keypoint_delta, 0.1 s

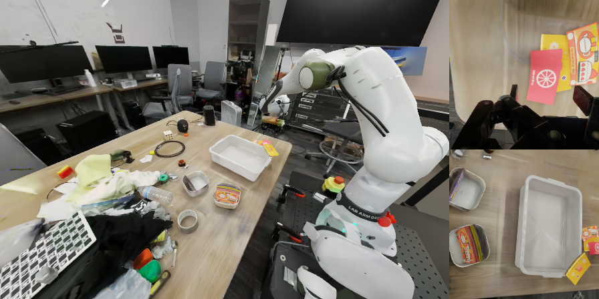R 359 569 977, 0 100 2, -87 -1 48, 74. Camera 657, 2 59 81, 100 -3 0

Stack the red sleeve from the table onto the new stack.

R495507514496498494508501497
